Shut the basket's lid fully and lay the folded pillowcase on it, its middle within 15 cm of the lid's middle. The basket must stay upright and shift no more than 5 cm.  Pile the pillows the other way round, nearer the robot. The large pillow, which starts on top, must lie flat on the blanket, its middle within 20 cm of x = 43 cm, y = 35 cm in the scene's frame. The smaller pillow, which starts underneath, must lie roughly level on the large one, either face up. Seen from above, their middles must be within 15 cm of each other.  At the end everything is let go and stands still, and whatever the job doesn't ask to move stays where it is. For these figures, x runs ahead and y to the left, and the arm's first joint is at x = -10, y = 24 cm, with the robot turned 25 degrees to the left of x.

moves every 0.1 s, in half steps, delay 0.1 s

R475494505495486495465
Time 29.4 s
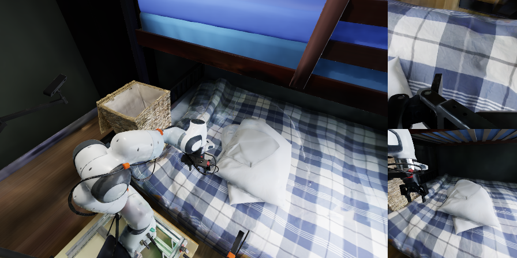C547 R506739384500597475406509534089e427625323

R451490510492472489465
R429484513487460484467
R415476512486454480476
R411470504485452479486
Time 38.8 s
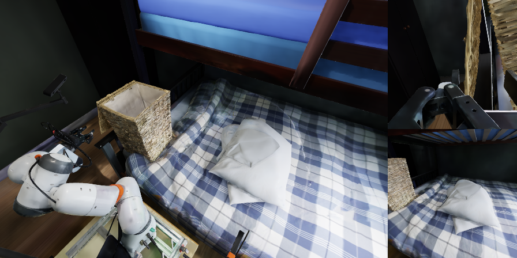C547 R326721463531507595591526468055e369650324

R490528580504504501500
R502524579
R505516564
R513512565503502504500
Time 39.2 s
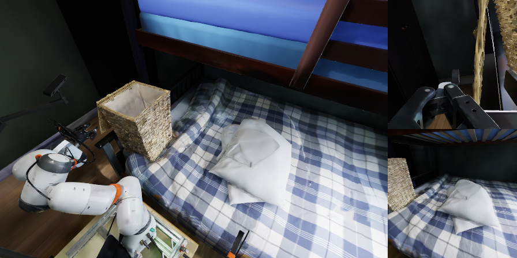C547 R327726475532506594591525467055e362658330

R516508566505502505500
R518506568505500505500
R521504571505500505500
R508492568508496511500
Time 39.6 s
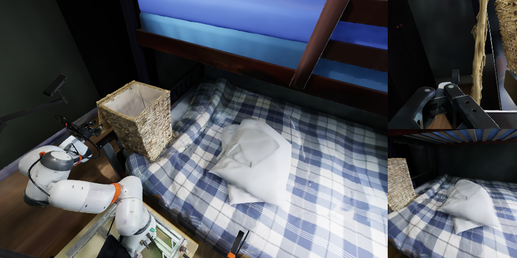C547 R331729485534507594591525465055e360661336

R493480565511494516500
R467462558516490527500
R446448554517486535500
R432434549519482543500
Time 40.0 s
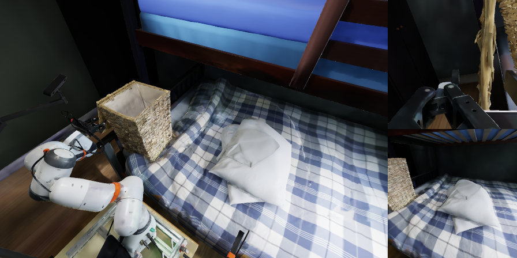C547 R333728494532508594589532467055e359664341

R427424544520480549500
R431416541521478551500
R432410537519478551500
R439406533517478552500
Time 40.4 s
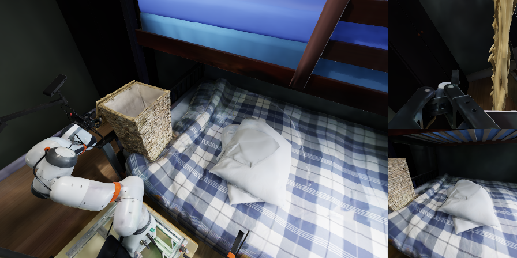C547 R325720500522509597582553477055e360663344

R445404530515478552500
R450400525513476554500
R455396521513476554500
R463394518511476555500
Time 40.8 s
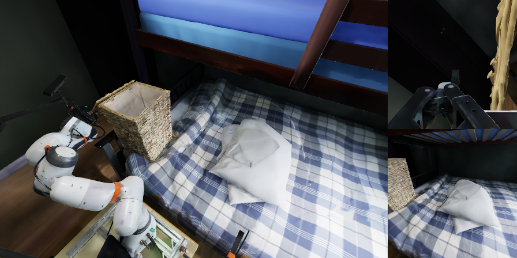C547 R320710504510509599568572487055e361662345

R466392515509478553500
R468388513507482556500
R469384510505486556500e513482503
R473380510504492558500e519476504
